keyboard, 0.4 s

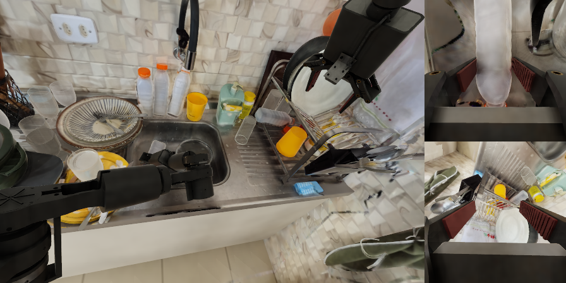R 331 214 390, 37 87 33, -67 0 74, 84. L -109 663 428, -42 80 42, 85 51 -12, 62. Camera 721, 15 73 67, 98 -21 0

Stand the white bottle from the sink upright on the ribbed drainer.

L> d15 r66 s16 i3 q6 l3 x11
